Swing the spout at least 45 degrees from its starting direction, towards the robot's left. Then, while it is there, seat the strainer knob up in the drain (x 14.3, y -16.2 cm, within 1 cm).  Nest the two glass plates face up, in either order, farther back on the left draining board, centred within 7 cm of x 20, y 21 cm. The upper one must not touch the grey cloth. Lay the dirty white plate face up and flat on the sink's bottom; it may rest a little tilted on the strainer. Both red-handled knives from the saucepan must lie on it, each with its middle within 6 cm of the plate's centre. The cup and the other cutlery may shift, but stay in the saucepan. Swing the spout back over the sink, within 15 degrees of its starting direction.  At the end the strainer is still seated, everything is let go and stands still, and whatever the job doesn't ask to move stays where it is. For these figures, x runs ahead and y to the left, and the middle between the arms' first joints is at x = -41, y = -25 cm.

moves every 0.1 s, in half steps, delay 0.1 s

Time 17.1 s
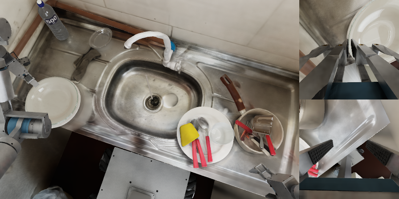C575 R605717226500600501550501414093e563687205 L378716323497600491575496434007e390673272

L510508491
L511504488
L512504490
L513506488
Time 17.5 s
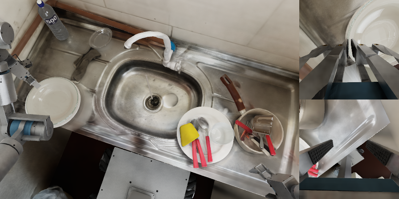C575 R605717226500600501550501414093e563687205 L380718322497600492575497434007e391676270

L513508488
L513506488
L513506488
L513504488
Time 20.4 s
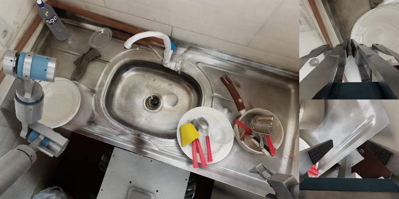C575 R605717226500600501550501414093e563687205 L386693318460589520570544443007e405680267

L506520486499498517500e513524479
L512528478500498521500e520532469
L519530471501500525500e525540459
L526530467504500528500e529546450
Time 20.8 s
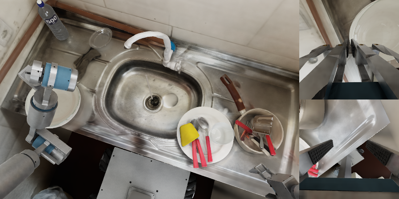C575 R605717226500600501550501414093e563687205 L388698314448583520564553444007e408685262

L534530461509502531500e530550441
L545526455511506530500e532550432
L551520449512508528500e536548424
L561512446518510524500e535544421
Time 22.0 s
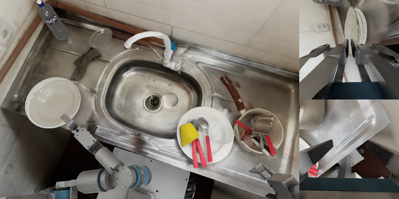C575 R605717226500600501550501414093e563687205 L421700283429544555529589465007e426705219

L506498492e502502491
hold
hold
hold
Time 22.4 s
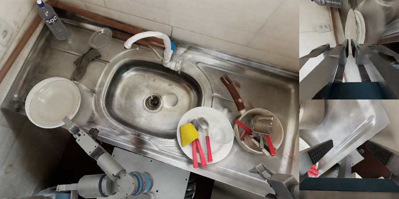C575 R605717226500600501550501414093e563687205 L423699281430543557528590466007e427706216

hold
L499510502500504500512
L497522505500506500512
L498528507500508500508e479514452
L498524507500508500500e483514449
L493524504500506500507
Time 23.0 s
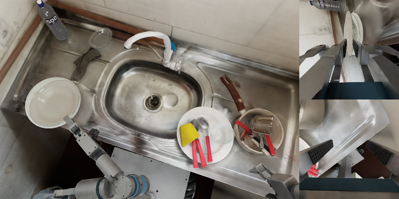C575 R605717226500600501550501414093e563687205 L422703283433543560526590465017e423708211

L491522511500506500507
L491520511
L489514512
L485510513
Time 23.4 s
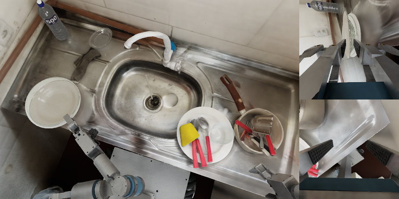C575 R605717226500600501550501414093e563687205 L421707285435543563525590465023e419710208

L485508513e486504494
L485510513e486504494
L492506509501500502477
L499500502501500502477
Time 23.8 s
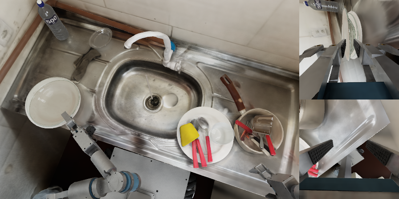C575 R605717226500600501550501414093e563687205 L418709287435543563525590465017e417710207

L500500500500500500489
hold
hold
hold
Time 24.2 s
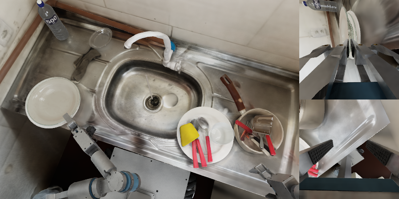C575 R605717226500600501550501414093e563687205 L418710287435543562525590464005e416711207

L499480502
L499460502
L506448521508500500496
L513440538514500498496
L513450538512500498496
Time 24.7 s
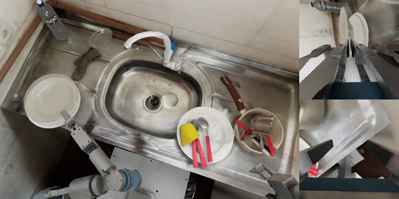C575 R605717226500600501550501414093e563687205 L418701290435541564525591468005e419709212

L510462534513500500496
L506480519506500500496
L501496504
hold
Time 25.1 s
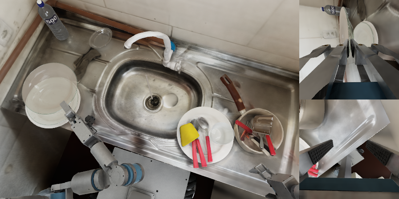C575 R605717226500600501550501414093e563687205 L420695296435537566525593474005e422708217

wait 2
L506500507e500498506
L523504529502504501496e498496520
L540510555505510503496e494492537
L552518576506512505496e491488555
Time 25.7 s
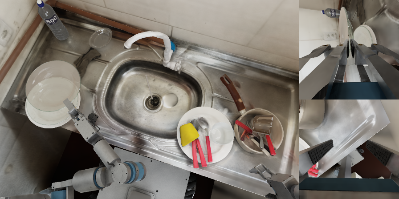C575 R605717226500600501550501414093e563687205 L424696300436536568525593474005e422707220

L554528590505510503496e493480567
L546536597502508501496e491474576
L532540599e491468580
L513544598498500501496e490464578
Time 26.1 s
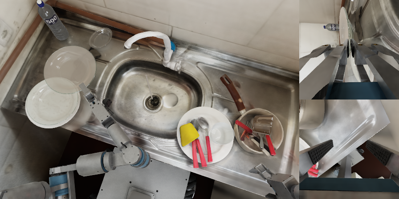C575 R605717226500600501550501414093e563687205 L434703320441533573522594475005e420702234

L494546590496494499496e491462574
L477542578495490497496e490460566
L471532563497490497496e491466553
L472522546499490498496e493472540
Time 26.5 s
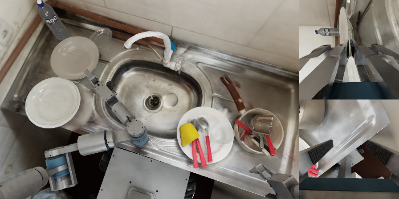C575 R605717226500600501550501414093e563687205 L433713338438536569525593474005e418695249

L480512525499492498496e497482524
L492504509e498494509
hold
hold
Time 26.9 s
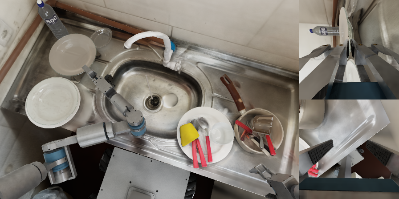C575 R605717226500600501550501414093e563687205 L430716343436537567527593474005e417692254

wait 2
L500508500
L500518500
L500518500
L500516500
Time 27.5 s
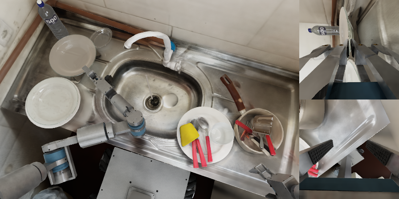C575 R605717226500600501550501414093e563687205 L429718343435537567527593475005e417692253

L500514500
L500512500
L500506500498500501516e503508489
L500502500498500501516e503506491
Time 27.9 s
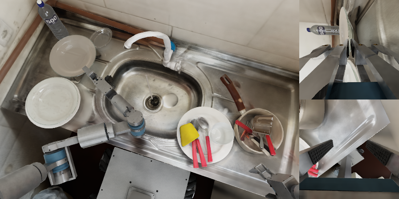C575 R605717226500600501550501414093e563687205 L429719343435536567527593476006e417692253

L499502498500500500513
hold
hold
hold
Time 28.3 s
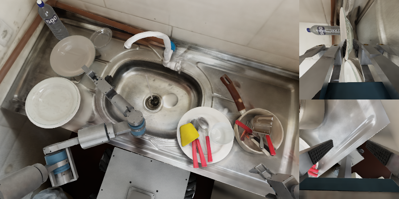C575 R605717226500600501550501414093e563687205 L429720343435536567527593475019e418693251

hold
L508498491
L518494482
L513496488
L513496488
L516492483
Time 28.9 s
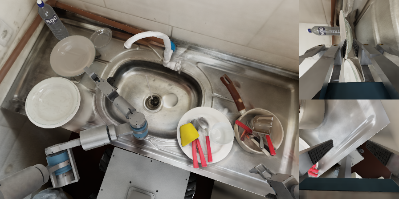C575 R605717226500600501550501414093e563687205 L432719341435537567527593475019e420693251

L513494488
L510470491
L509444489
L495432485488500489493
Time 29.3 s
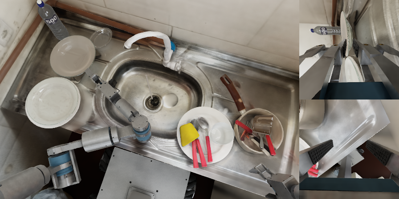C575 R605717226500600501550501414093e563687205 L434715337435537566526593474019e422692251

L482430482477500480493
L479440485480500481492
L482452489483500484500
L490476495491500490500
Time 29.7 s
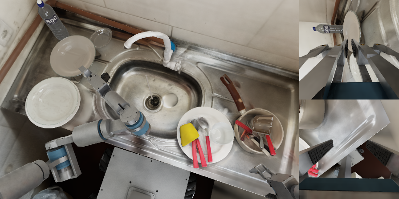C575 R605717226500600501550501414093e563687205 L432701334441553561537585462010e421688256

L498494499
hold
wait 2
L492504500498498501500e499498502
L470510503489494499500e490496507
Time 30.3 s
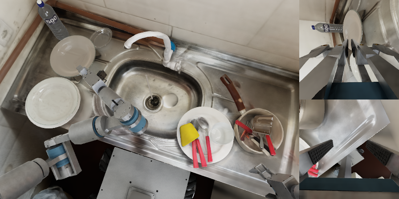C575 R605717226500600501550501414093e563687205 L431699334442556559540583460008e421686258

L439520506480490498500e479494515
L416528504474486495500e468492518
L399534497467484493500e461490522
L393534491464484486500e453486525
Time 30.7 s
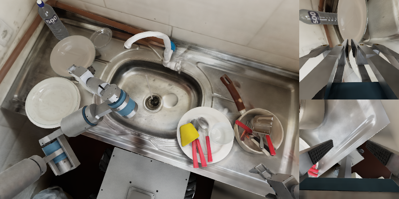C575 R605717226500600501550501414093e563687205 L419703334440565547543576451008e417686260

L391532485463484480500e449484526
L397528479463486474500e449480526
L411522475467488468500e449480524
L427516474473492464500e450478521
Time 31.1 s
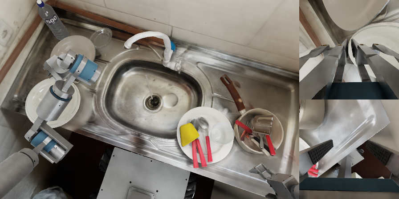C575 R605717226500600501550501414093e563687205 L393711330449585515561548437008e406682266

L441508476478494461500e453478518
L454500480484496461500e458478515
L468494485492498465500e464482513
L478492488495500470500e471486509
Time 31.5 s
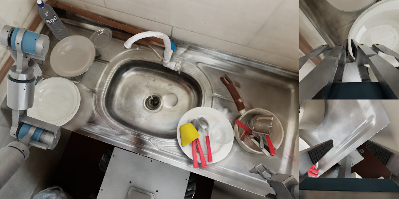C575 R605717226500600501550501414093e563687205 L382713325475597500572519434008e396677269

L486492494497500478500e479488506
L493494498500500487500e489492503
Le496498501
hold
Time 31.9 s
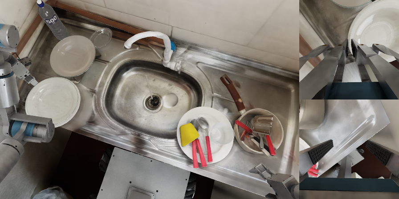C575 R605717226500600501550501414093e563687205 L379712324489599498574507433008e392675271

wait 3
L498512499496500493500
L498524499492498488500
L498526499492498488500
L498524499493500490500
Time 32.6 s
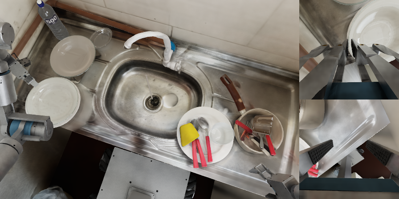C575 R605717226500600501550501414093e563687205 L379715323494600494575500434008e391675271

L498520501496500495500
L500518500
L505514494
L508510491
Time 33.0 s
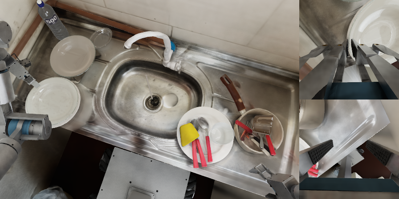C575 R605717226500600501550501414093e563687205 L378718323498600492575496434008e390675271

L512506490
L513504488
L513504488
L515504487
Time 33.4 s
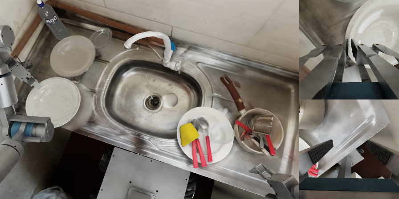C575 R605717226500600501550501414093e563687205 L380719322497600494575498434008e391677269

L514504485
L516506485
L516506485
L514504485
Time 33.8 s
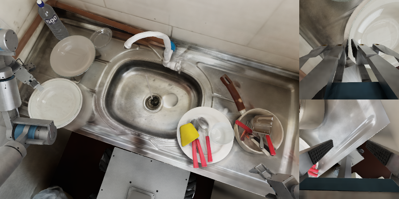C575 R605717226500600501550501414093e563687205 L382720320497600494575498434009e393679268

L517488480e517500501
L507462494
L504448501510498512500
L505444503520496523500
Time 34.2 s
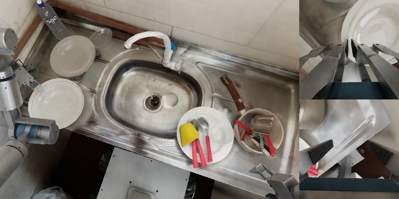C575 R605717226500600501550501414093e563687205 L385715317496600494575499434009e396678268

L505446503521498527500
L504448501521498527500
L504448501523496527500
L505450503523496527500
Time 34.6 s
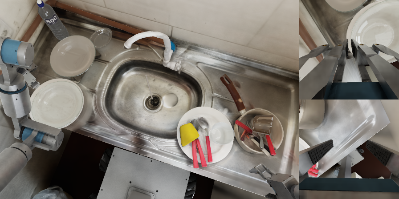C575 R605717226500600501550501414093e563687205 L386703318476597510574524438009e400679268

L503458503520498523500
L502464501516498518500e527504494
L502480499507498510500e525502494
L502498499
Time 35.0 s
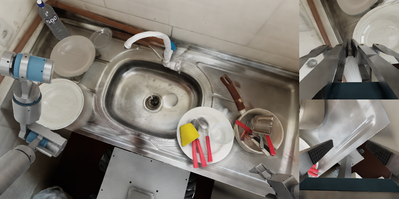C575 R605717226500600501550501414093e563687205 L386694318461590521570543443009e403680267

hold
L498502501
L500500500
L500500500
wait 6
L498512501493502492500
L497524503487502485500
L497524503489502484500
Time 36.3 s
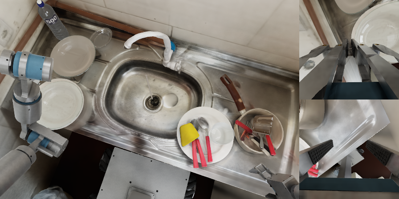C575 R605717226500600501550501414093e563687205 L386696318463591519571541442009e404680267

L499522502489502484500
L499520502487502485500e516490504
L499518502490502486500e518490503
L499518502492500488500
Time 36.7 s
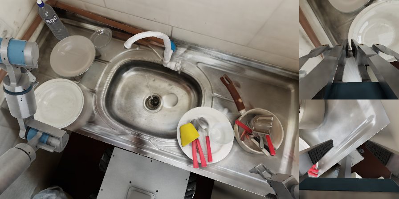C575 R605717226500600501550501414093e563687205 L385701318475596509574525438009e404678268

L499512502493502492500
L501512502493502492500
L498514501493502492500
L498512501493502492500
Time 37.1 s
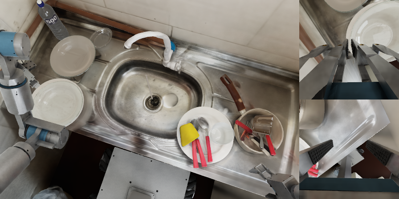C575 R605717226500600501550501414093e563687205 L385705318482598504575516436009e405677269

L499510502494500493500e512490505
L499508502496500493500e516490504
L501508502496500493500
L500508500496500495500
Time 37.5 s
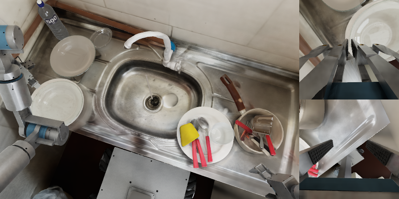C575 R605717226500600501550501414093e563687205 L385707319488599500576509435009e406675270

L500508500496502495500
L498506501
L499504502497500497500
L501504502496500495500e512490505
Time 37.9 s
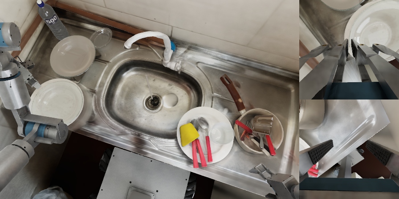C575 R605717226500600501550501414093e563687205 L385708319491600498575506435009e405674270

L500504500e513492502
L500504500497500497500
L500504500
L501504502499502496500
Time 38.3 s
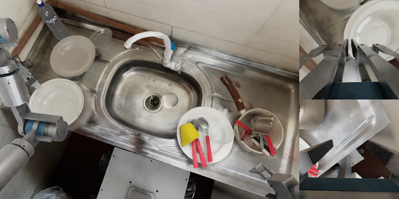C575 R605717226500600501550501414093e563687205 L385709319494600495576501435009e406673271

L499504502
L498504501497500497500
L500506500e511490503
L500504500497502497500e513490502
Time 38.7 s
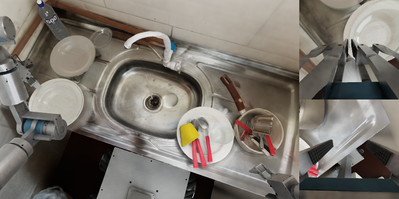C575 R605717226500600501550501414093e563687205 L384711319496600494575499434009e406672272

L500504500
L499504502499500496500
hold
hold
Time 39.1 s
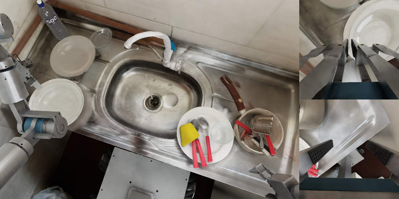C575 R605717226500600501550501414093e563687205 L384711319498600492575496434009e407671272

hold
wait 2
L499512498
L501524498
L501530498
